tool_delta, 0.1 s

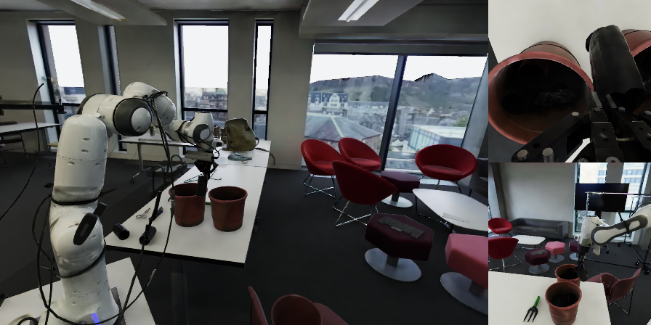R -182 425 1175, 1 99 16, -96 -3 27, 5. Camera 735, 1 28 96, 100 -3 0

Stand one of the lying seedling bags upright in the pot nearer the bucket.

R482489484495488473495
